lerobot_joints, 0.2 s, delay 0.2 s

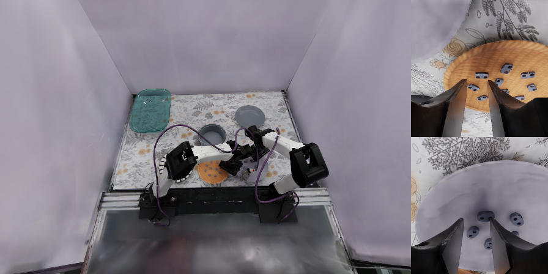R joints 21 86 46 -48 10 78, 216 -218 26, 10 -16 -98, -84 -54 0, 34. L joints -70 122 94 -60 0 56, 167 -53 36, 1 -2 -100, -82 57 -2, 27. Camera -179 38 941, 51 1 -86, -2 -100 -2
{"right_j1.pos": 20.8, "right_j2.pos": 85.8, "right_j3.pos": 46.4, "right_j4.pos": -47.7, "right_j5.pos": 10.3, "right_j6.pos": 78.4, "right_grip.pos": 37, "left_j1.pos": -69.9, "left_j2.pos": 122.0, "left_j3.pos": 94.2, "left_j4.pos": -60.1, "left_j5.pos": -0.4, "left_j6.pos": 55.7, "left_grip.pos": 30}

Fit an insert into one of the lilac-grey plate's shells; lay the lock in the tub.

{"right_j1.pos": 20.5, "right_j2.pos": 86.7, "right_j3.pos": 45.0, "right_j4.pos": -47.6, "right_j5.pos": 10.0, "right_j6.pos": 78.0, "right_grip.pos": 36, "left_j1.pos": -69.8, "left_j2.pos": 122.0, "left_j3.pos": 93.9, "left_j4.pos": -59.9, "left_j5.pos": 0.0, "left_j6.pos": 54.5, "left_grip.pos": 29}
